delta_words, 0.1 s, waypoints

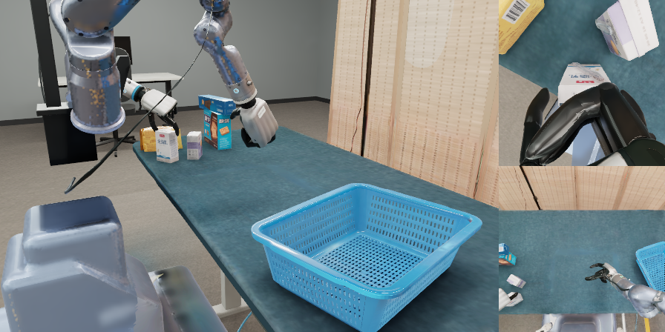R -7 230 1037, -26 20 94, 74 67 6, 93, tips -26 75 134, -32 152 135, -34 78 85, -46 79 69, -62 78 62. L -285 312 1370, 0 100 -1, 85 -1 -53, 86, tips 26 79 131, 38 151 134, 37 79 83, 48 81 66, 63 82 57. Camera 414, 0 30 95, 100 0 0

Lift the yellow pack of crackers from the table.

R down 1 tipaway 0 open 6t500501500i500499500 L right 4 up 18 away 14 tipnear 2 ccw 13 tipright 1 open 6t500500500i500500500
